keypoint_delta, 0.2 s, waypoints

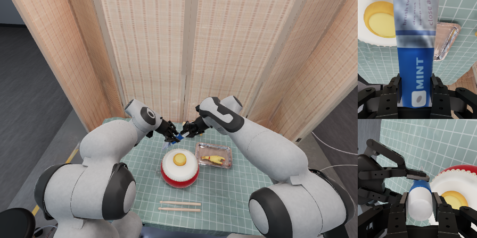R 63 736 575, -65 76 3, 75 64 16, 30. L 19 775 578, 70 71 -2, 4 -1 100, 32. Camera 1059, 3 73 68, 100 -4 0

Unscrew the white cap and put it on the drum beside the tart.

R498501500526522496476478505 L501499500499501468502500531
